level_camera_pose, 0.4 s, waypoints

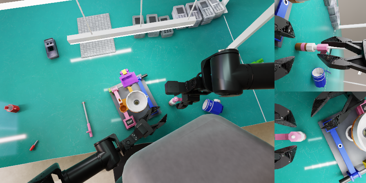R 195 764 171, -19 98 0, -2 0 100, 46. L 132 816 121, 72 26 64, 66 -1 -75, 45. Camera 861, 0 96 27, 100 0 0
R549691293481598500498500600046 L533704280572526564566499425045

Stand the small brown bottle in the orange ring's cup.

R550682293481598499499501600046 L533704280572526564566499425046
